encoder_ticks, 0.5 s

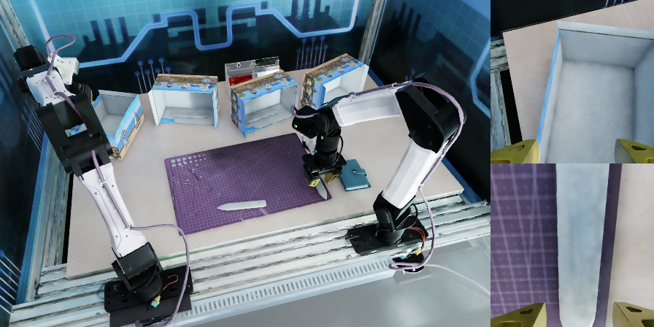R joints 29 86 47 -52 0 27, 195 -195 30, -2 -1 -100, 4 -100 1, 36. L joints 22 116 105 -38 27 27, 522 432 201, 70 -20 -68, -27 -96 0, 42. Camera -438 176 856, 67 -16 -73, -24 -97 -1
2380,3031,2581,1460,2050,2352,36,2301,3363,3241,1617,2355,2351,42

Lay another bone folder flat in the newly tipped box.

2379,3048,2543,1534,2049,2371,30,2301,3363,3241,1617,2355,2351,43
